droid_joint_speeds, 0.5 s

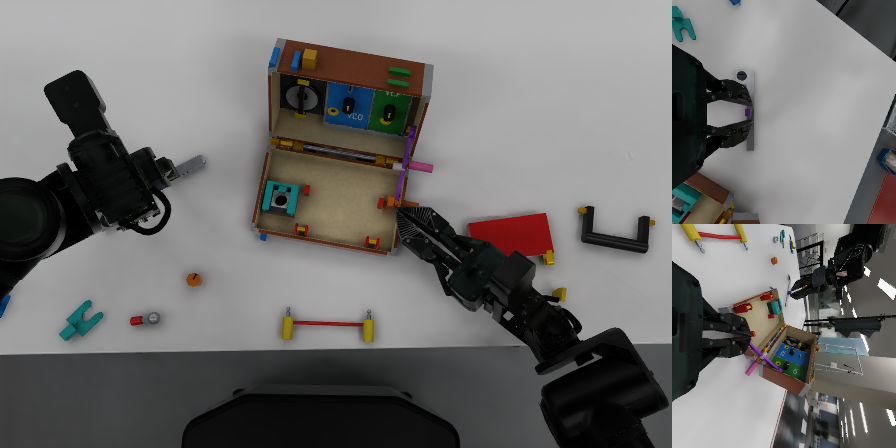R joints 3 -35 24 -94 -22 -1 22, 461 -106 36, 65 69 -32, 73 -69 1, 0. L joints -49 45 -62 -88 129 20 75, 500 259 25, 23 14 -96, 50 -87 -1, 29. Camera 303 -1 843, 17 -1 -98, 2 -100 2

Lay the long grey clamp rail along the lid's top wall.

[0.00, 0.00, 0.00, 0.00, 0.00, 0.00, 0.00, 1.00, -0.02, 0.03, 0.03, -0.06, 0.06, 0.01, 0.05, 1.00]
